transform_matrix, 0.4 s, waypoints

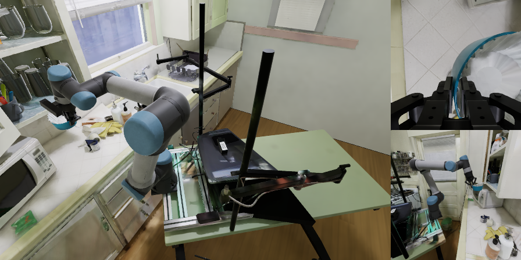R 403 -180 352, 27 -21 -94, 74 -57 34, 8. Camera -62 674 954, -13 -75 -65, -99 17 0
matrix: 0.612 0.744 0.270 0.403 0.791 -0.574 -0.212 -0.180 -0.003 0.343 -0.939 0.352; gripper: 0.008

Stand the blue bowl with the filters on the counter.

matrix: 0.732 0.645 0.222 0.439 0.682 -0.689 -0.247 -0.197 -0.007 0.332 -0.943 0.183; gripper: 0.000
